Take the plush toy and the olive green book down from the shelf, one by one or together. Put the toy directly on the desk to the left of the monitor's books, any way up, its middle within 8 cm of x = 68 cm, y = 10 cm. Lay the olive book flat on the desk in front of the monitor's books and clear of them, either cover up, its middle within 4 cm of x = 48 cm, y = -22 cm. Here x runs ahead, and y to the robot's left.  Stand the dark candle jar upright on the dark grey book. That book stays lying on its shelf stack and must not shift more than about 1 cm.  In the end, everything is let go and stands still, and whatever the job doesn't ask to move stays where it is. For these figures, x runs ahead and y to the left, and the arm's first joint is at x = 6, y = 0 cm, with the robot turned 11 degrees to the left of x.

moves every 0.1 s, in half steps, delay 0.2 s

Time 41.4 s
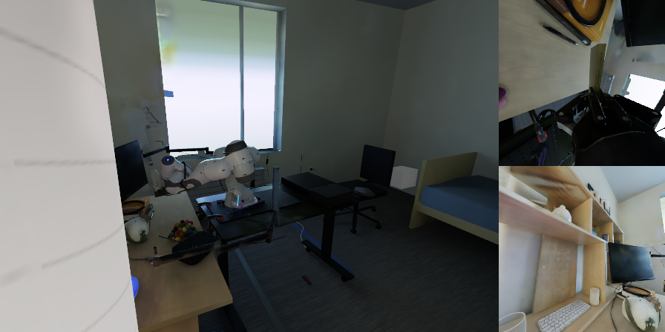C517 R368658623478570568464429561013e484583530

R458584538510510518490
R458564523506506519490
R460548513503502518490
R460518502502498519490e474520500
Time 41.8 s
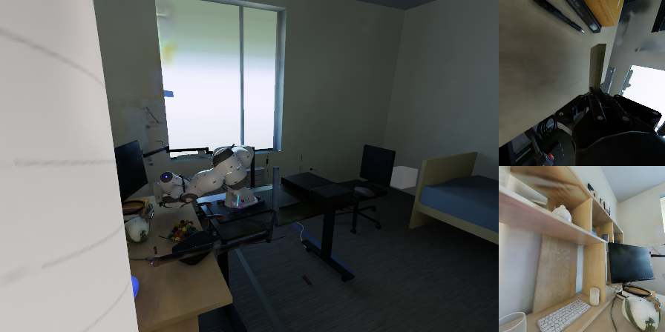C517 R368674629483566573468426560013e476590529

R460494498502496519490e485506500
R461478495501496517490
R462472492498498516490
R464472492499498513490
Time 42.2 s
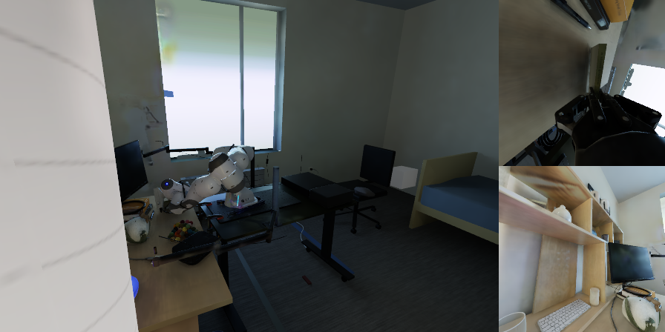C517 R367680631482565574470425558014e472594529

R465472494499498513490
R470474496498498512490
R480478498500500509490
R489486500
